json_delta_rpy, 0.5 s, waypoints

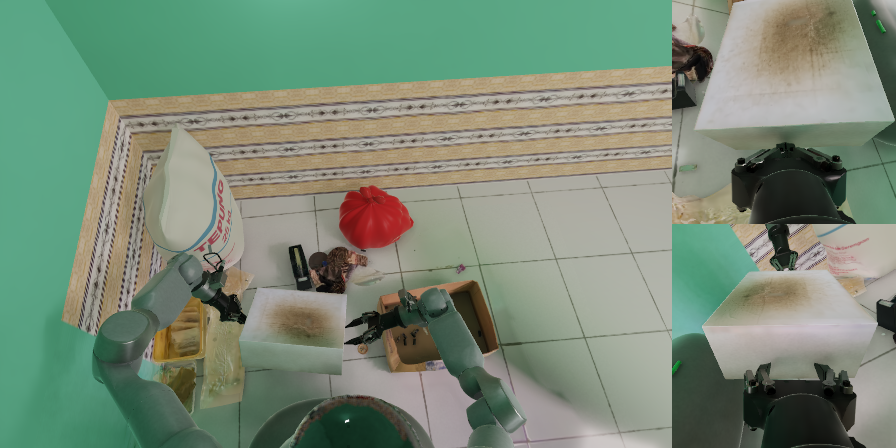R 397 -6 167, -23 87 -44, 85 -3 -52, 69. L 417 308 170, -27 -50 -82, -95 0 31, 0. Camera 69 21 1528, 47 1 -88, 4 -100 0

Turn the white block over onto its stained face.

{"right": {"position": {"x": -5.2, "y": 8.6, "z": 41.1}, "rotation": {"roll": 11.3, "pitch": 13.3, "yaw": -6.7}, "grip": 0.70}, "left": {"position": {"x": 4.4, "y": -27.7, "z": 40.5}, "rotation": {"roll": -2.8, "pitch": 4.1, "yaw": -1.3}}}
